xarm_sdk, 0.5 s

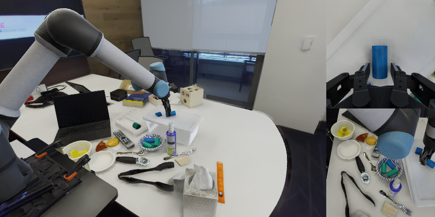R 738 -181 152, 13 -13 -98, -71 -70 0, 39. Camera -47 -660 653, 74 49 -46, 53 -85 -4
arm.set_servo_cartesian([737.7, -181.3, 152.0, 179.9, -10.5, -45.2])
arm.set_gripper_position(391)

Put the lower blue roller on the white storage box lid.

arm.set_servo_cartesian([738.2, -180.8, 183.8, 179.9, -10.5, -45.2])
arm.set_gripper_position(376)
